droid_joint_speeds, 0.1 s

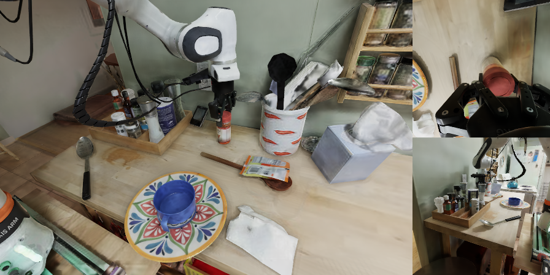R joints -5 31 -21 -102 14 130 64, 593 -272 91, -3 -1 -100, 99 -13 -3, 55. Camera 22 -546 469, 69 43 -58, 48 -87 -8

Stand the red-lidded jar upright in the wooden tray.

[0.04, -0.08, -0.04, -0.02, -0.06, -0.02, 0.04, 0.83]
